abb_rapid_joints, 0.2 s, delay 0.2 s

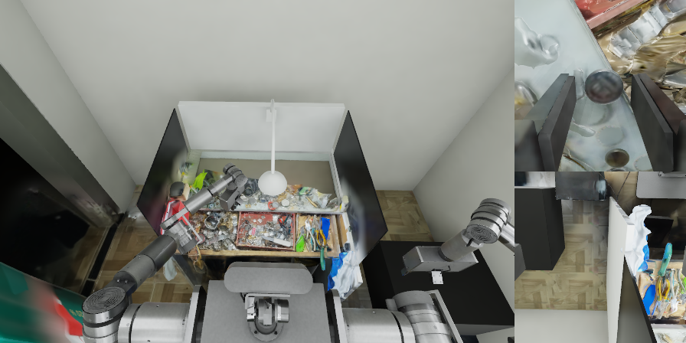R joints 83 27 -48 -120 130 101 -135, 183 -492 311, 2 0 -100, -1 100 0, 80. L joints -143 -99 144 -56 -36 97 71, 595 155 16, 0 0 -100, -87 50 0, 28. Camera -96 13 1143, 63 2 -77, 3 -100 0
T_ROB_R: MoveAbsJ [82.9,27.1,-48.4,-119.7,129.6,101.3,-135.1], vmax, fine, tool0;
T_ROB_R: g_MoveTo 80.0;
T_ROB_L: MoveAbsJ [-142.8,-99.4,144.0,-56.0,-36.1,96.9,70.5], vmax, fine, tool0;
T_ROB_L: g_MoveTo 27.6;

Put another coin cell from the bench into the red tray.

T_ROB_R: MoveAbsJ [83.0,26.8,-48.5,-120.1,129.4,101.2,-134.9], vmax, fine, tool0;
T_ROB_R: g_MoveTo 79.2;
T_ROB_L: MoveAbsJ [-142.4,-99.4,144.1,-55.9,-35.6,96.2,70.6], vmax, fine, tool0;
T_ROB_L: g_MoveTo 13.2;
